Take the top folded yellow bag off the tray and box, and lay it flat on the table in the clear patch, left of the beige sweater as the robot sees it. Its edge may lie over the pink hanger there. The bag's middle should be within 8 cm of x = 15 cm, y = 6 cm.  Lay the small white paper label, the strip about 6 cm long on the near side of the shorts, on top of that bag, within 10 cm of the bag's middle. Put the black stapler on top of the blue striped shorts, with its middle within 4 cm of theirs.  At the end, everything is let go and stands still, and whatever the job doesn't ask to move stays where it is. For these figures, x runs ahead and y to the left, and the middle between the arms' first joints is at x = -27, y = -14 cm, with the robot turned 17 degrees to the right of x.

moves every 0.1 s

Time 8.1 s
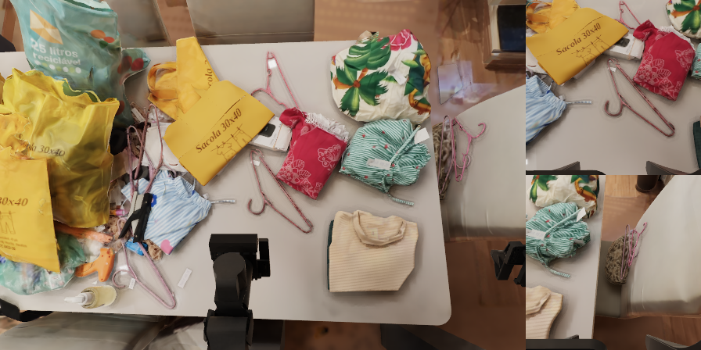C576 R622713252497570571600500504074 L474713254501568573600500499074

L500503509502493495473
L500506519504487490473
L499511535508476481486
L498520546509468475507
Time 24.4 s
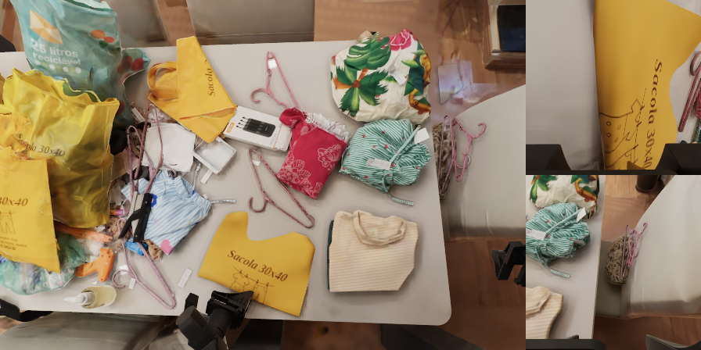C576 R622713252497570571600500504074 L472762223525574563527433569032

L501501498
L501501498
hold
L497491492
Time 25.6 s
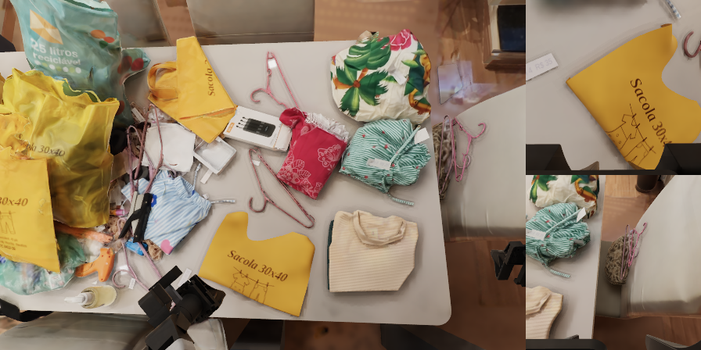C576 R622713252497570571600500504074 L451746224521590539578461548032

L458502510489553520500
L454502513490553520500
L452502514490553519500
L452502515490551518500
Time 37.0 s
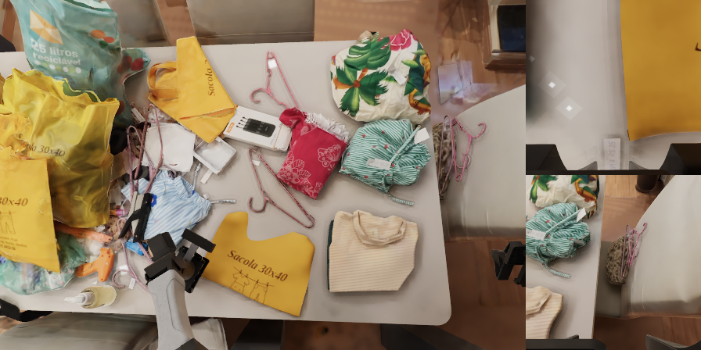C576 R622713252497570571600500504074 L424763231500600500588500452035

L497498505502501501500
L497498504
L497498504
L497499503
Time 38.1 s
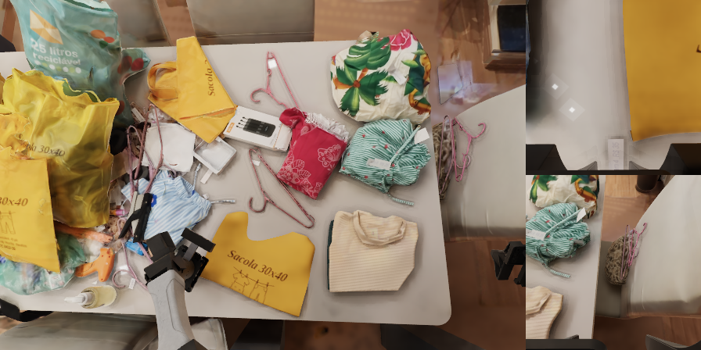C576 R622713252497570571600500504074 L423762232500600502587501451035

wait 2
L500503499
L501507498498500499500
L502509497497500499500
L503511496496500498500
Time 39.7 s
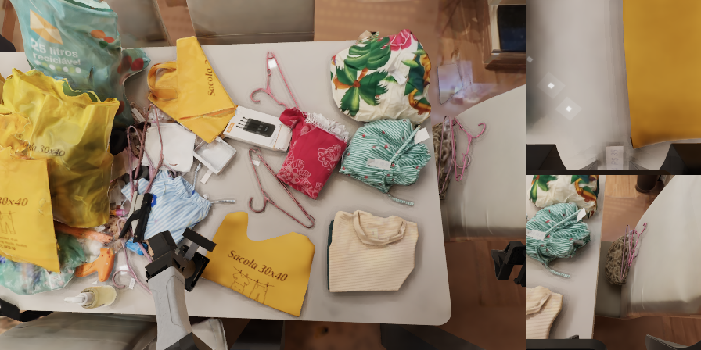C576 R622713252497570571600500504074 L423765232501600500587499451035

L501503497
L501501498
L501501498
L501501498
L501501498
L501501498
L501501498
L501501498
L501501498
L501501498
L501501498
L501501498499500500475
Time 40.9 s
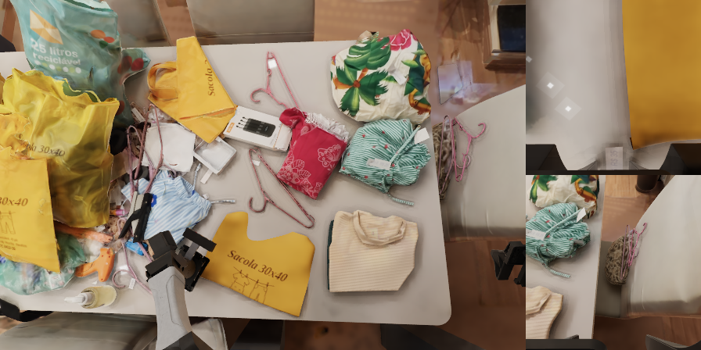C576 R622713252497570571600500504074 L423765231501600499587499451030

L501501498499500500475
L502501498499500499486
L503501497
L502501497
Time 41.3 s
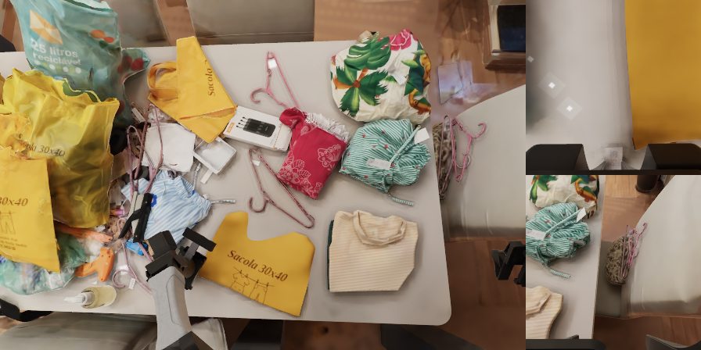C576 R622713252497570571600500504074 L423765232501600499587499451015

L502501497
L500486501504500502506
L497472506509500505500
L496464508511500506500
L494457510514500507500
L495465510512500506500
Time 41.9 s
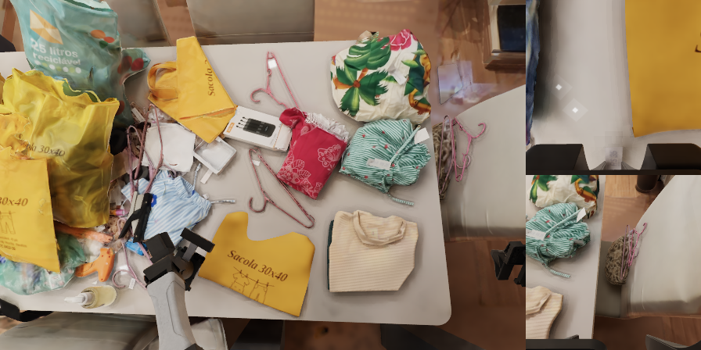C576 R622713252497570571600500504074 L422759233497600505587505451015

L496476507508500504500
L498484505506500503500
L498486504505500503500
L498486504505500503500
L497486504505500503500
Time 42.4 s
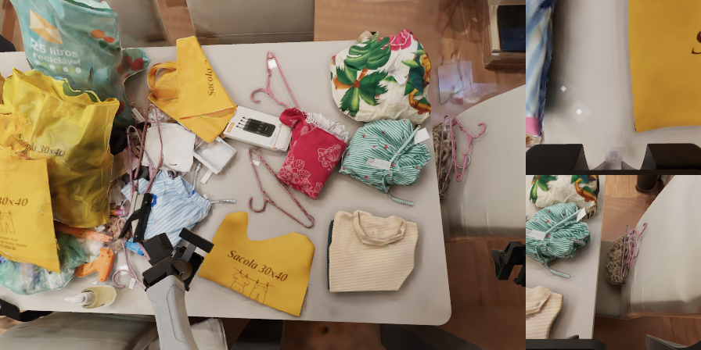C576 R622713252497570571600500504074 L422758233496600507587507451015

L498487504505500502500
L498491503504500502500
L499496502
hold
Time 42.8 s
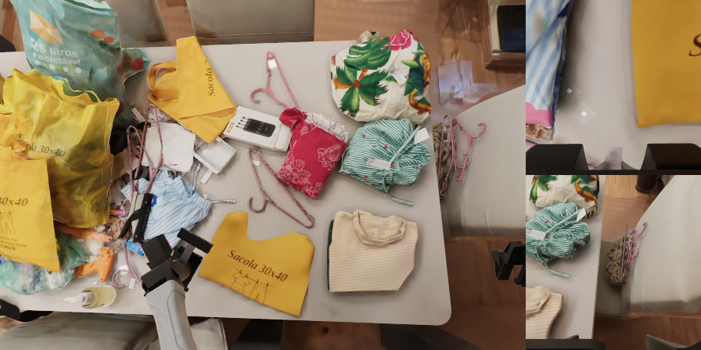C576 R622713252497570571600500504074 L422754234494599511587511451015

hold
hold
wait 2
L499501502
L499500502
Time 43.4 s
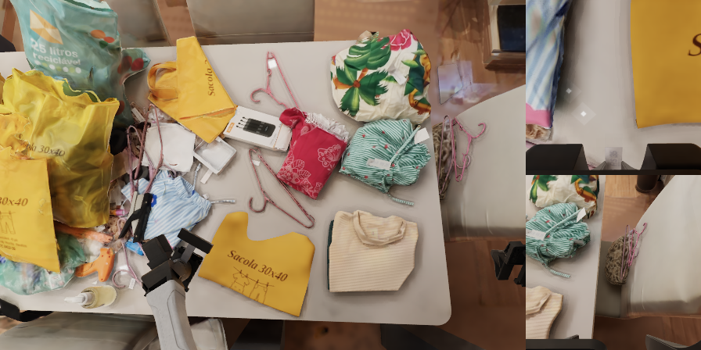C576 R622713252497570571600500504074 L422754234494599511587510451015

hold
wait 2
L513500503499499499500
L527499505498497499500
L549498508497495498500
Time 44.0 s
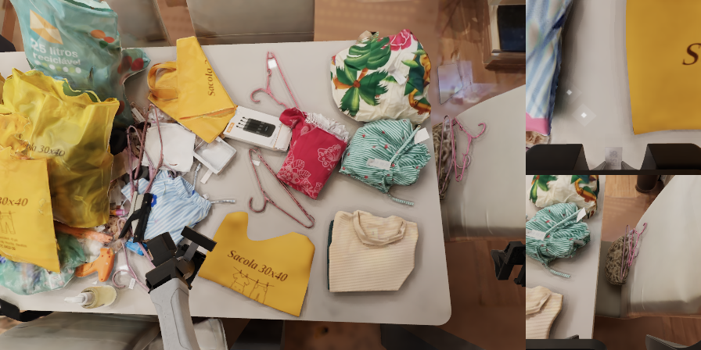C576 R622713252497570571600500504074 L426755236495599511587510451015

L564497508495493497500
L571495505494490497500
L571495501493487497500
L570494500492485497500
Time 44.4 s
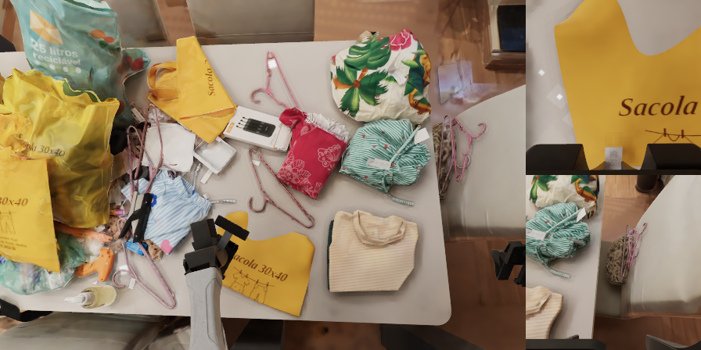C576 R622713252497570571600500504074 L450755241499600509587505452015

L568492501492484498500
L563492504493485499500
L558495506493485499500
L545505501492486499500
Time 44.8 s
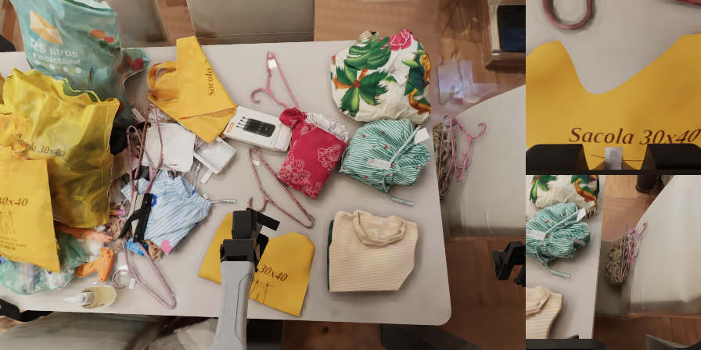C576 R622713252497570571600500504074 L469752244500600507590503457015

L535510498491487499500
L522517496492490500500
L515520498494492500500
L509522500496495501500
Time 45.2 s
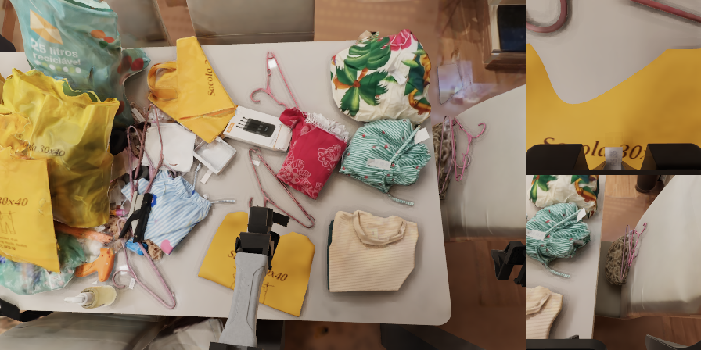C576 R622713252497570571600500504074 L478756244501600502594500465015

L505524501497496501500
L503521500497497501500
L502517498497498501500
L501511498497498501500
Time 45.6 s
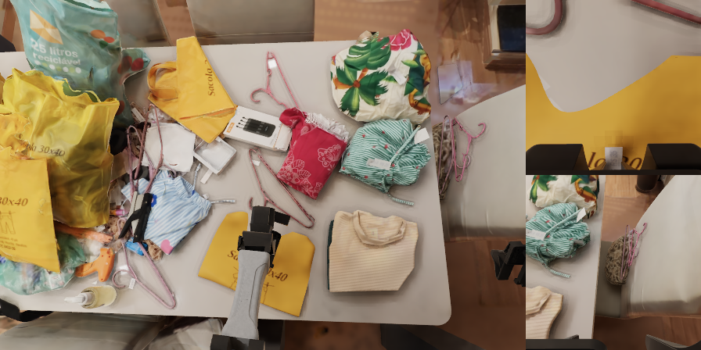C576 R622713252497570571600500504074 L479759245501600502594500466015

L501509498497498501500
L501509498497499501500
L501509497497499501500
L501507498
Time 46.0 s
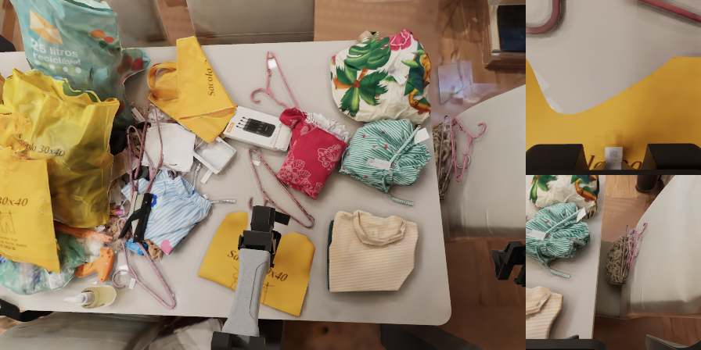C576 R622713252497570571600500504074 L479761245501600501594500467015

L501505498
L500502499
hold
hold
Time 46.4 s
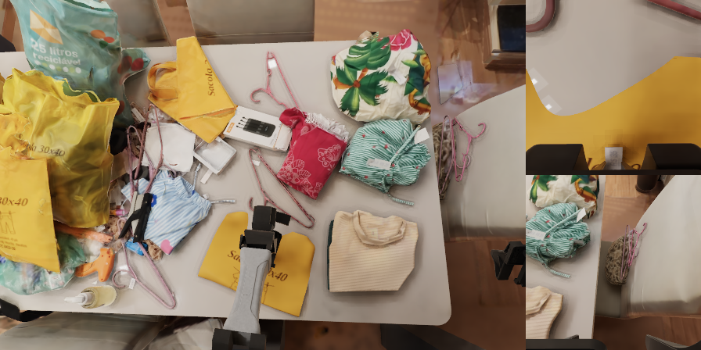C576 R622713252497570571600500504074 L479761244500600500595499467015

hold
L499499500500500500530
L500498500501500500530
L500484503506500499519
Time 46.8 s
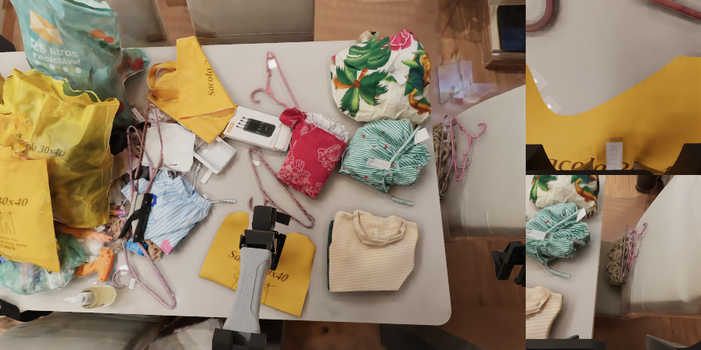C576 R622713252497570571600500504074 L479761244500600499595499467045

L500471506511500499500
L494454513519500498500
L487439519526499497500
L463445525525498496500
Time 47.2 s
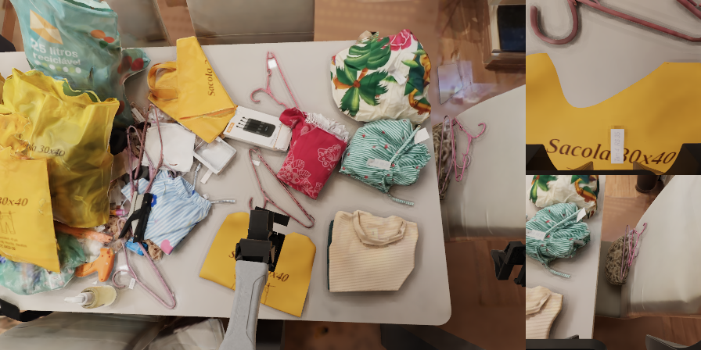C576 R622713252497570571600500504074 L478751247502599515595503469044

L441458527521498495500
L424474527517499496500
L422478530516502496500
L425475536519505496500
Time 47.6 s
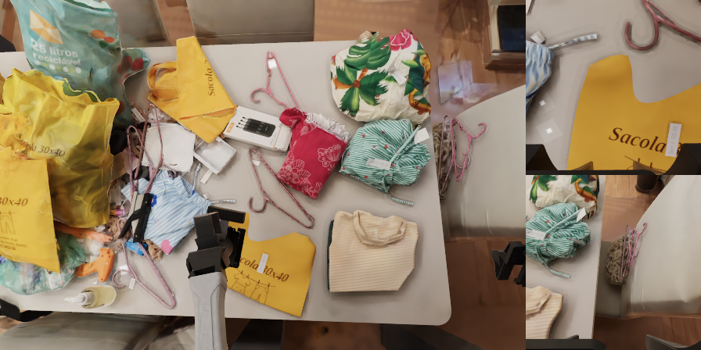C576 R622713252497570571600500504074 L454745252504596528598502480044

L426476539519506496500
L425480537518506496500
L425481535517506497500
L425480533517506497500
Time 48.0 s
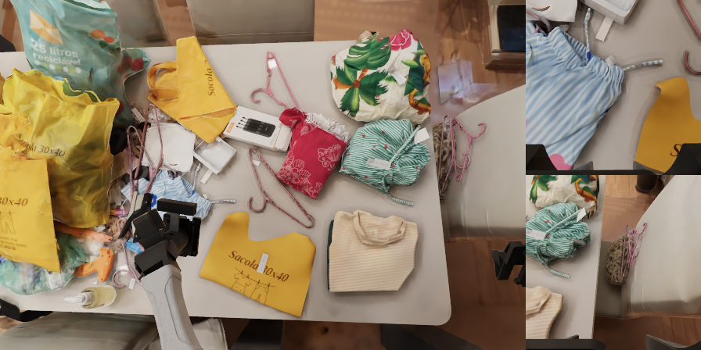C576 R622713252497570571600500504074 L427742262506590542599501484044

L426479531517505497500
L429480527516505496500
L433482523514505495500
L445489517514504495500
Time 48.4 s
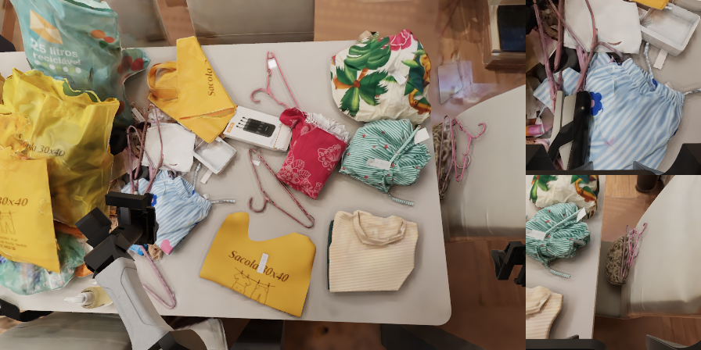C576 R622713252497570571600500504074 L403738271506583556599502486044

L456494513516503495500
L474499507515503495500
L479498510516503497500
L485493512514503501500
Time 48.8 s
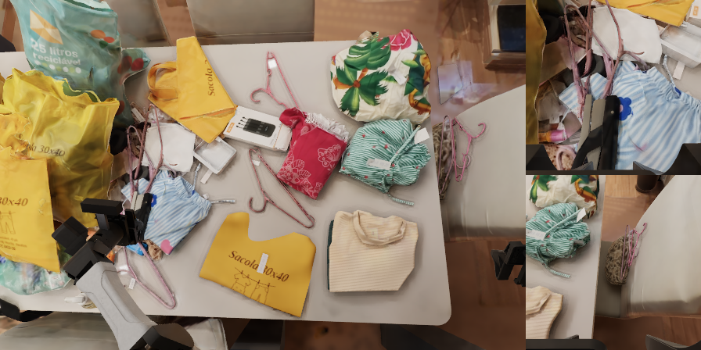C576 R622713252497570571600500504074 L390740274510574567599498488044

L492493510510504501500
L497496505506503501500
L498496503504503501500
L497497501503502501500
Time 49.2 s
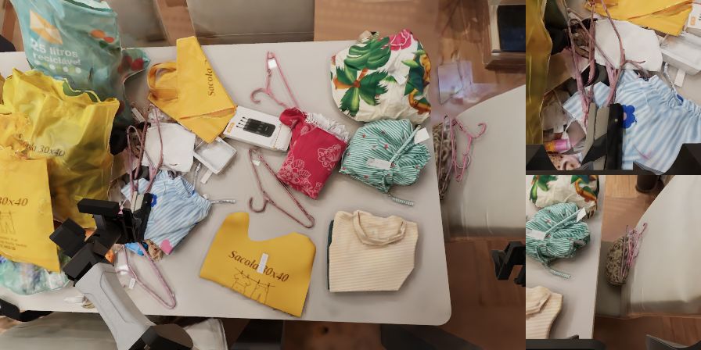C576 R622713252497570571600500504074 L390739276511571570599498487044

L497497500502502501500
L497497500
L497498499
L497498499
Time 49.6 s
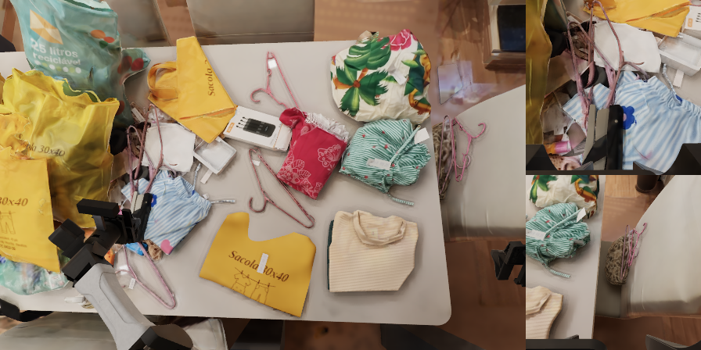C576 R622713252497570571600500504074 L389739276511570571599499485044

L498498500
hold
hold
hold
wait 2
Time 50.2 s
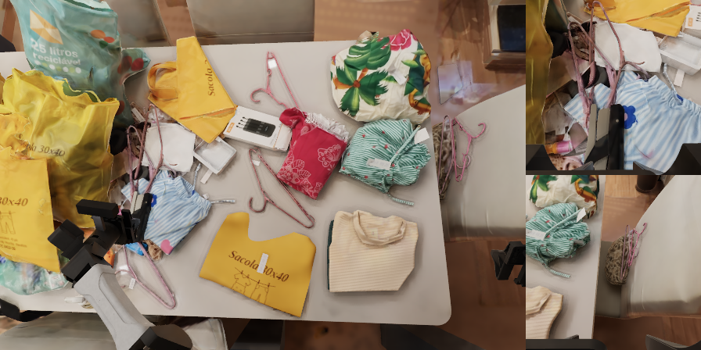C576 R622713252497570571600500504074 L389739276511569571599500485044

hold
hold
hold
L501501499
L501501499
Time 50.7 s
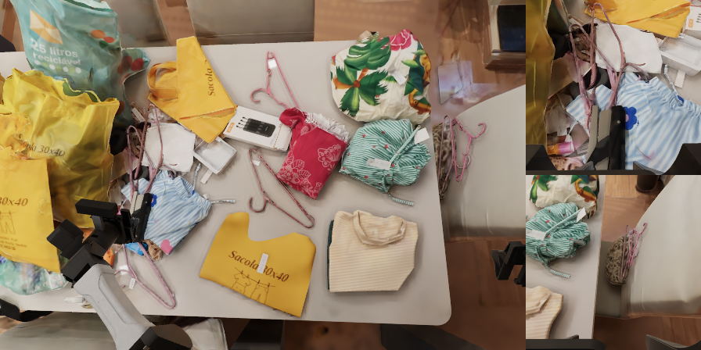C576 R622713252497570571600500504074 L388738276511569571599500485044

L500509508502501500530
L498516518505502501530
L495523525507503501518
L493527529509504502500
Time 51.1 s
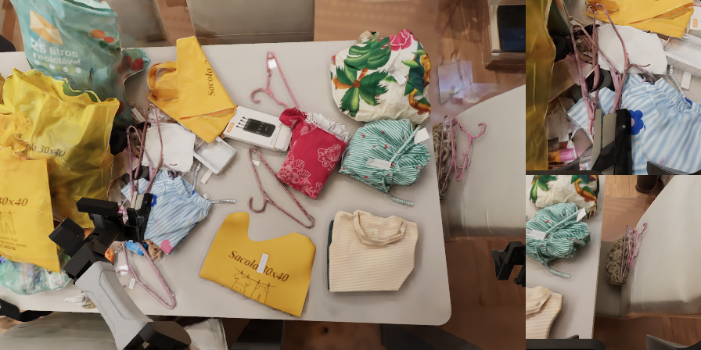C576 R622713252497570571600500504074 L387741278511567573599501484075

L497524525507503501500
L500518520506503501500
L502513514504502500500
L503513510502501499500
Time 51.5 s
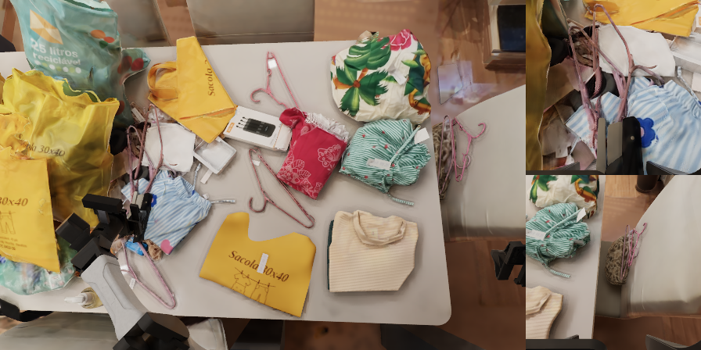C576 R622713252497570571600500504074 L385748284512564576598503481074

L503517506500501498500
L504519504499500497500
L504518503499500497500
L504515503
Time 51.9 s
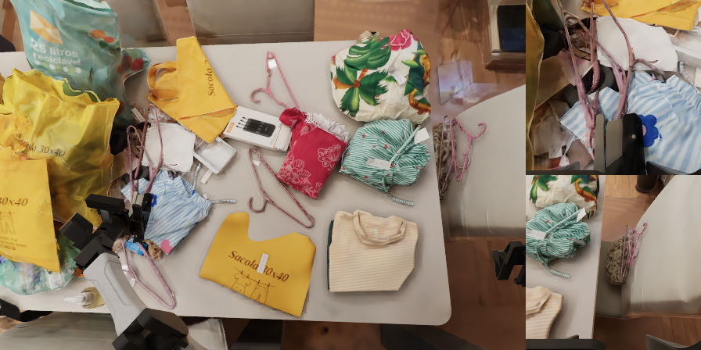C576 R622713252497570571600500504074 L385753284514565575598500481074

L503512504
L503508504
L504507503
L504506503
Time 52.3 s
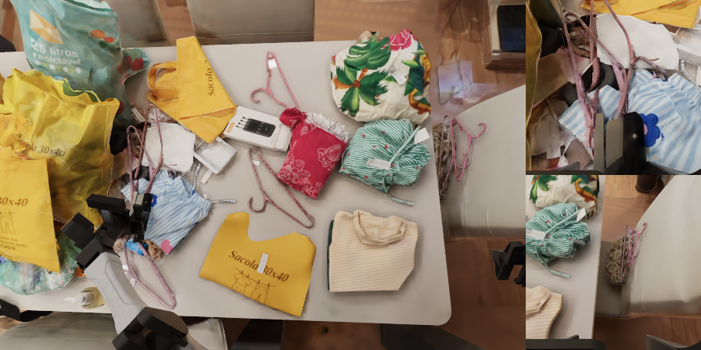C576 R622713252497570571600500504074 L385754284514565575598500481074

L504506503
L504506502
L503504501
L502502500
